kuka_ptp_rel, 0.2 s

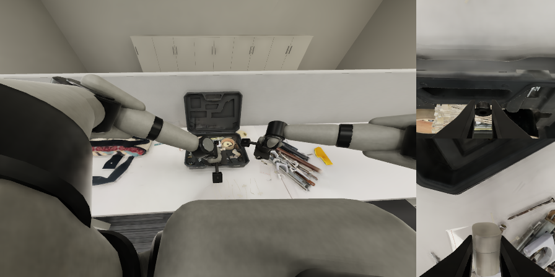R joints -55 54 -75 -110 27 62 -19, 444 -218 88, 17 -8 -98, 89 -41 19, 23. L joints -76 29 -106 -106 -48 9 -51, 413 25 83, 36 2 -93, -6 100 -1, 14. Torso joints 643. Base. Camera 66 61 607, 71 -1 -71, -1 -100 0

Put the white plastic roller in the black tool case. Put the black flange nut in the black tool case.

R: PTP_REL {A1 0.00, A2 -5.31, A3 1.40, A4 3.37, A5 -0.57, A6 1.28, A7 -1.45}
R: GRIP(0.2)
L: PTP_REL {A1 -0.17, A2 1.40, A3 0.50, A4 1.59, A5 0.41, A6 -1.39, A7 0.96}
L: GRIP(0.0)
